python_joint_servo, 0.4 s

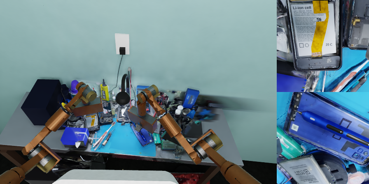R joints 166 -99 -108 -55 18 114 -105, 510 -62 78, 1 -7 -100, 59 81 -5, 84. L joints 25 92 -67 -70 -24 110 -58, 585 244 90, 9 2 -100, 26 -97 0, 84. Camera -15 -23 960, 68 -1 -73, 1 -100 2
right.servo_j([2.892, -1.722, -1.880, -0.957, 0.322, 1.987, -1.837])
right.gripper.move(0.084)
left.servo_j([0.436, 1.598, -1.169, -1.226, -0.412, 1.927, -1.006])
left.gripper.move(0.084)

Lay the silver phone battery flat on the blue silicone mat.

right.servo_j([2.892, -1.701, -1.885, -0.952, 0.325, 1.992, -2.159])
